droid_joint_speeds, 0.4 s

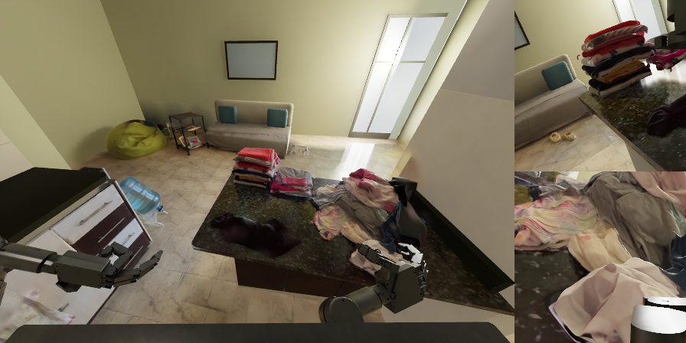R joints -112 105 -142 104 52 116 127, 358 -422 173, 92 1 -39, 11 95 29, 124, tips -60 -28 152, -103 -169 146, -78 -190 142, -5 -90 64. L joints -81 -46 -129 91 -113 -124 -10, 368 433 193, 94 2 -34, 2 -100 -1, 128, tips -61 48 146, -94 190 126, -73 218 120, -11 105 32. Torso joints 129. Base. Camera 50 1 723, 83 -1 -56, 0 -100 0

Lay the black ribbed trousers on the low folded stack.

[0.00, 0.00, 0.00, 0.00, 0.00, 0.00, 0.00, 0.00, 0.000, 0.000, 0.000, 0.000, 0.000, 0.000, 0.000, 0.000, 0.000, 0.000, 0.000, 0.000, 0.00, 0.00, 0.00, 0.00, 0.00, 0.00, 0.00, 0.01, 0.000, 0.000, 0.000, 0.000, 0.000, 0.000, 0.000, 0.000, 0.000, 0.000, 0.000, 0.000, 0.000, 0.023, 0.043, -0.030]
